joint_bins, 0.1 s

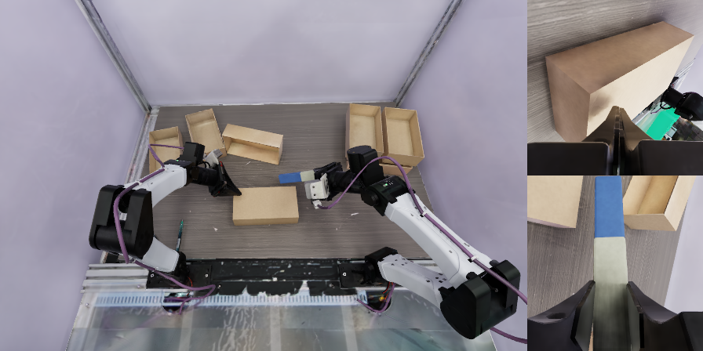R joints 23 60 44 -28 -29 -84, 269 -134 172, 40 70 -59, 70 19 69, 31. L joints -10 90 49 -25 43 -34, 263 124 80, 16 -72 -68, 18 -65 74, 0. Camera -113 16 856, 49 2 -87, 0 -100 -3

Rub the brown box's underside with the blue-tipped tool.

150 106 118 124 154 123 0 128 128 128 128 128 128 0
